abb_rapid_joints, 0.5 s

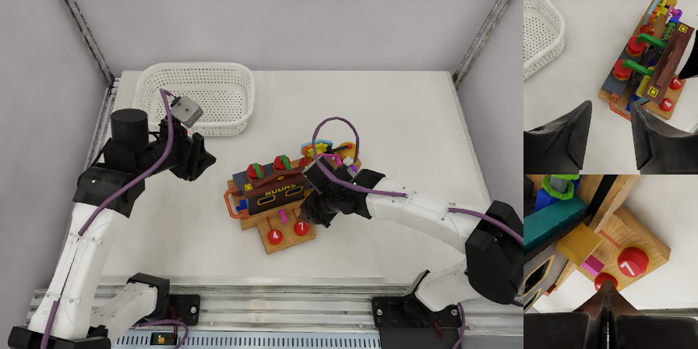R joints 48 83 55 -37 6 86, 212 -44 90, 35 24 -90, -56 -72 -41, 0. L joints -12 55 67 -41 28 11, 257 176 294, 65 -63 -43, -67 -74 7, 41. Camera -182 46 958, 50 1 -86, 1 -100 -1
T_ROB_R: MoveAbsJ [47.5,82.8,54.9,-36.7,6.2,85.8], vmax, fine, tool0;
T_ROB_R: g_MoveTo 0.0;
T_ROB_L: MoveAbsJ [-12.5,55.0,66.8,-41.0,28.0,11.0], vmax, fine, tool0;
T_ROB_L: g_MoveTo 40.9;

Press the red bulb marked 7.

T_ROB_R: MoveAbsJ [47.2,83.1,52.3,-35.9,5.3,86.6], vmax, fine, tool0;
T_ROB_R: g_MoveTo 0.5;
T_ROB_L: g_MoveTo 41.2;
